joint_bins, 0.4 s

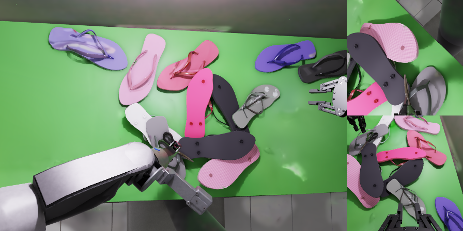R joints 82 79 -92 -103 40 21 62, 385 -232 288, 10 56 -82, 99 -17 0, 21. L joints -81 58 125 -123 -2 17 -32, 241 93 120, 2 -40 -92, -76 58 -27, 31. Camera 302 203 848, 7 -15 -99, -1 -99 15

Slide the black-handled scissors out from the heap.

127 128 128 122 131 135 123 78 128 128 128 128 128 128 128 116
